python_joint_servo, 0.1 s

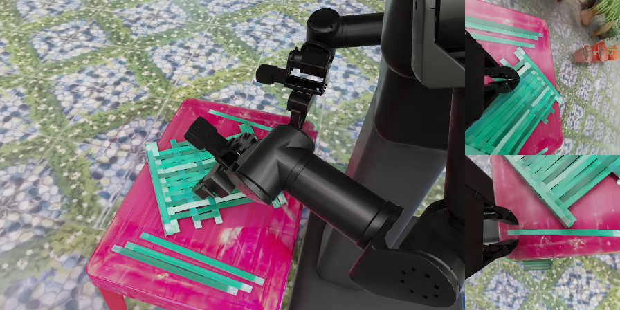R joints 16 -19 10 -107 -85 70 -68, 190 -194 23, 0 0 -100, -10 -100 0, 39. L joints 13 14 -21 -114 27 54 27, 359 112 64, 57 -9 -81, -16 -99 0, 0. Camera 127 585 767, 20 -64 -74, -95 -31 1
right.servo_j([0.282, -0.340, 0.170, -1.859, -1.484, 1.215, -1.178])
right.gripper.move(0.039)
left.servo_j([0.228, 0.247, -0.370, -1.985, 0.471, 0.944, 0.475])
left.gripper.move(0.000)

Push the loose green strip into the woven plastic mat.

right.servo_j([0.265, -0.373, 0.209, -1.836, -1.477, 1.179, -1.147])
right.gripper.move(0.038)
